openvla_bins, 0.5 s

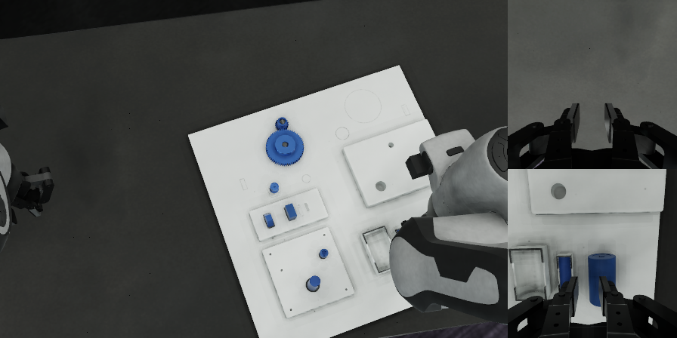R 266 89 958, -1 31 95, 95 -30 11, 22. L -309 54 853, 0 32 95, 94 -33 11, 26. Camera 1007, 0 -32 -95

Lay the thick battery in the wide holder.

133 128 133 128 127 127 64 128 128 128 128 128 128 79
